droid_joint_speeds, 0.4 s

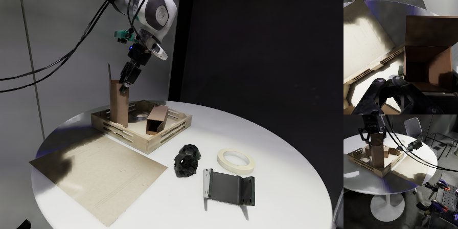R joints -10 41 20 -64 5 82 42, 634 100 152, -39 27 -88, 57 82 0, 64. Camera 181 -375 313, 82 45 -36, 51 -85 12

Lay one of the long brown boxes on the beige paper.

[0.06, -0.14, -0.04, 0.02, -0.06, -0.05, 0.15, 0.72]
